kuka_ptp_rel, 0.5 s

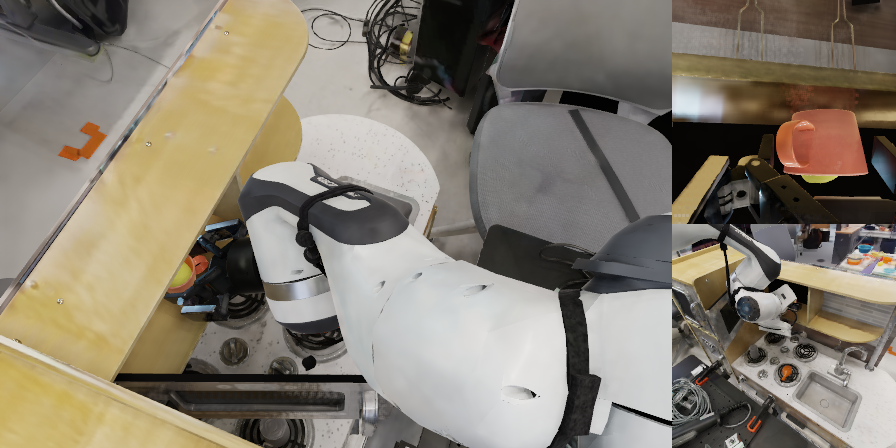R joints 47 49 -44 -112 155 141 -133, 731 74 270, 83 24 -50, -28 96 0, 74. Camera 377 313 1044, 21 -45 -87, -91 -42 0

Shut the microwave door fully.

PTP_REL {A1 0.08, A2 0.08, A3 -0.01, A4 0.24, A5 -0.28, A6 0.44, A7 0.53}
GRIP(88.2)
